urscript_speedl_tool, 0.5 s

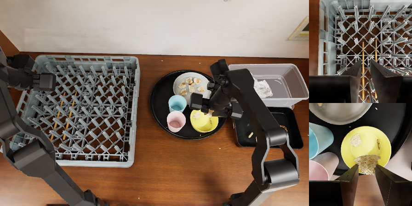R 211 688 292, -9 100 0, 97 9 -21, 24. L -438 605 376, 0 92 38, 100 1 -3, 13. Camera 805, -1 90 44, 100 1 0

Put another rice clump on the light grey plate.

speedl(in_tool([0.120, -0.059, 0.068, 0.09, -0.02, -0.72]), a=5) # right
rq_move(194) # right
speedl(in_tool([0.000, 0.000, 0.000, 0.00, 0.00, 0.00]), a=5) # left
rq_move(215) # left
